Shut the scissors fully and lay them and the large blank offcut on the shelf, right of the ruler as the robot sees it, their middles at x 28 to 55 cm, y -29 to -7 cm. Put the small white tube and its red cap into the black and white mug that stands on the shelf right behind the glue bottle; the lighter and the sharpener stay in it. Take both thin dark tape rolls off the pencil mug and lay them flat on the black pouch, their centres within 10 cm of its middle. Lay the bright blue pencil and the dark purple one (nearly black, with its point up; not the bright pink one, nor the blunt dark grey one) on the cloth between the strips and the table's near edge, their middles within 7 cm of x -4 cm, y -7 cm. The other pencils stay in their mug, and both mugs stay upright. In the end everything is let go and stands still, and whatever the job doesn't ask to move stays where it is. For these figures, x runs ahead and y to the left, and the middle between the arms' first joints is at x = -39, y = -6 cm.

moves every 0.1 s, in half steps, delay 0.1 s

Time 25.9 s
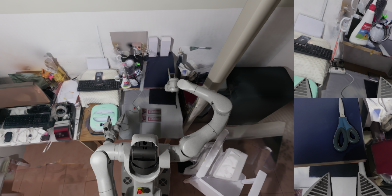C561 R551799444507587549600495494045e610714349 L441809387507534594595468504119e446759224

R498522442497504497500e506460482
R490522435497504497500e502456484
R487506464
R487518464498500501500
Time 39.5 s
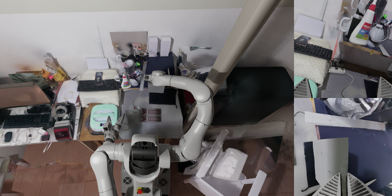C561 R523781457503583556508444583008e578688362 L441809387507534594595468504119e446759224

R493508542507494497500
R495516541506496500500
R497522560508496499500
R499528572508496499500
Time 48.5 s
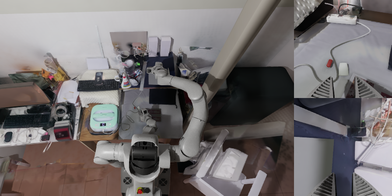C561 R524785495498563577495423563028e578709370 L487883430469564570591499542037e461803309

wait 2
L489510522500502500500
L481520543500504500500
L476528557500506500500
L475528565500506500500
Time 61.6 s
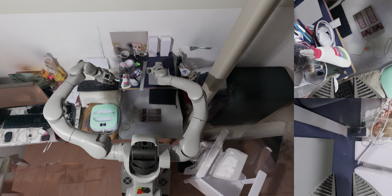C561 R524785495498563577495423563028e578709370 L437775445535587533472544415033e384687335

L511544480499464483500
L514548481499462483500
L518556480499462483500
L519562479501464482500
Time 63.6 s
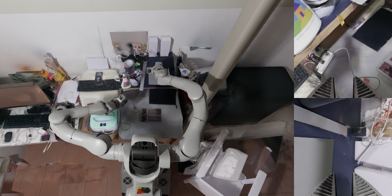C561 R524785495498563577495423563028e578709370 L454830434524573564572531438033e381709344

L519576494495478489500
L518576492495478489500
L518580491494478490500
L518582492495478487500
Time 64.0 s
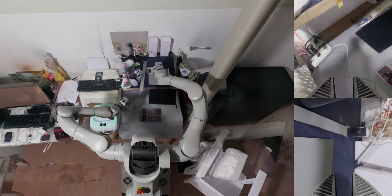C561 R524785495498563577495423563028e578709370 L458842434520573566583523449033e388717355

L519582494495478487500
L518584492493478488500
L519582494495478489500
L519582494495478489500e533580521
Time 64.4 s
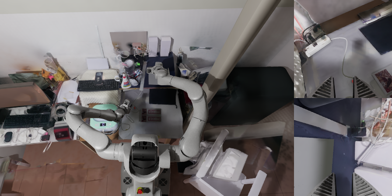C561 R524785495498563577495423563028e578709370 L462856435516572567592514463033e395729362

L518582492493478488500e529580514
L512580486494480490500
L511566489495484493500
L512552493497488493500
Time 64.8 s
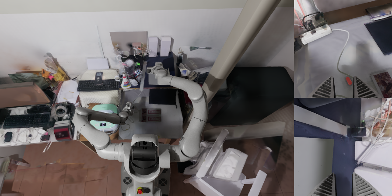C561 R524785495498563577495423563028e578709370 L465870435513573567597506475033e400741365

L507536497498492494500
L505530496498492496500
L508522499498494496500
L506522498499494498500
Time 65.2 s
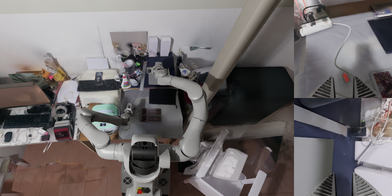C561 R524785495498563577495423563028e578709370 L467875434511574567598502481033e404747366

L504518498499494498500
L504516498
L502514499499496498500
L500514500
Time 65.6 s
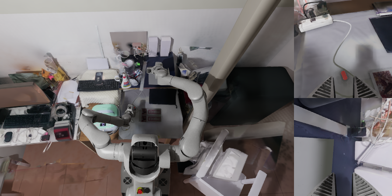C561 R524785495498563577495423563028e578709370 L468878435511574567599501484033e406750366

L502514499499496498500
L504510498
L504506498
hold
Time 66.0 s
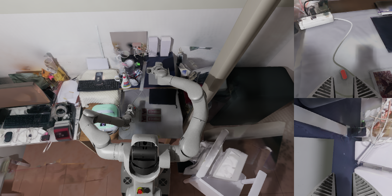C561 R524785495498563577495423563028e578709370 L468880434510574567599500485033e407751366

hold
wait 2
L501524519
L505546539
L506536526
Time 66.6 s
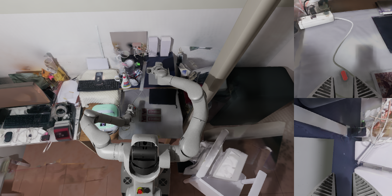C561 R524785495498563577495423563028e578709370 L468884439510573567599500486033e410754367

L508536518
L509546527
L506546526
L507538517
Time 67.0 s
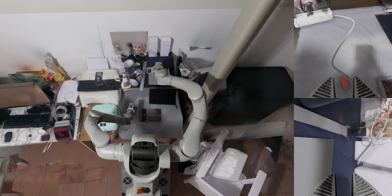C561 R524785495498563577495423563028e578709370 L469891444510573567599500486033e415758368

L505526507
L502518499
L500510496498500501474
L501504497498500501474
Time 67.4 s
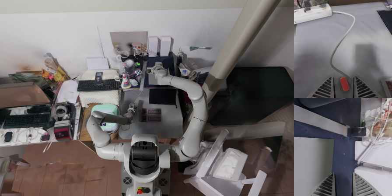C561 R524785495498563577495423563028e578709370 L469895445510574567599500486018e419761368

L502502499500500500490
hold
hold
hold
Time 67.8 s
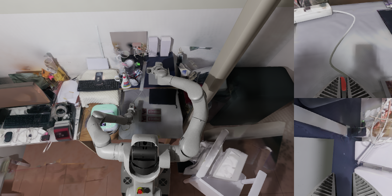C561 R524785495498563577495423563028e578709370 L470895445510574567599500486009e418760368

L497478488
L496452480
L495422476
L493406473e430448488
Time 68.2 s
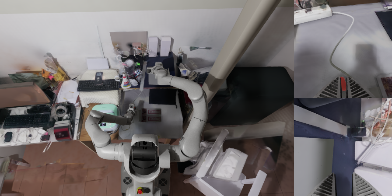C561 R524785495498563577495423563028e578709370 L469887441510574566599500486009e413756367

L495418476e437458483
L490438480
L492468490
L496484502
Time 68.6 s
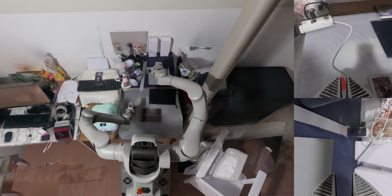C561 R524785495498563577495423563028e578709370 L469875437510574567599499486009e405750366

hold
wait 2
L490472498500510506500
L482446494502518510500
L476416499506526515500
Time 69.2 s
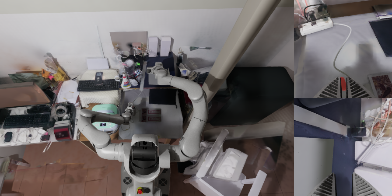C561 R524785495498563577495423563028e578709370 L467870436511574566598504480009e400744364

L471400499507532517500
L468392500507534517500
L467390503508532518500
L467390503508532518500e434432430
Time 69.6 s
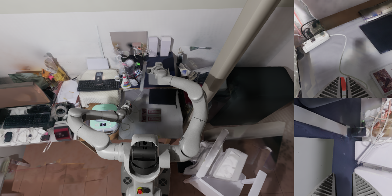C561 R524785495498563577495423563028e578709370 L461852433517574565589517458009e389729356

L468390502508534518500e437440420
L460400497503532518500
L463400500503532518500
L465394510507534517500
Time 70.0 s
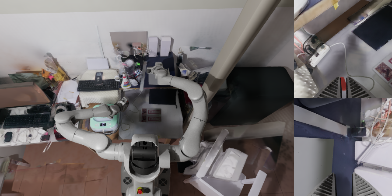C561 R524785495498563577495423563028e578709370 L455833433523575562573529438009e379718342

L464398508505534517500
L463400511505532517500
L467400514504532516500
L469406515502532516500
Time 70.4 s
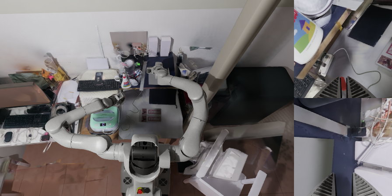C561 R524785495498563577495423563028e578709370 L449818432529577556551537423009e374711329

L467378535507536517500
L469372545509536516500
L474382541506534515500
L474400530504534516500
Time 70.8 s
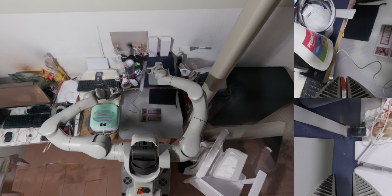C561 R524785495498563577495423563028e578709370 L443797437533580550525543413009e374704325

L472410527502536516500
L474414526500536515500
L475416528501536517500
L481426534501538519500
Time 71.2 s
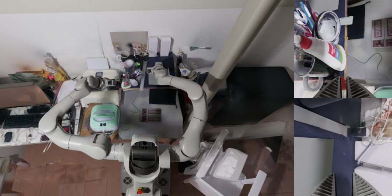C561 R524785495498563577495423563028e578709370 L438780442536584541498545411009e378695328

L490436539501538519500
L512466549501532517500
L530488557500528515500e574456584
L532504547498524512500
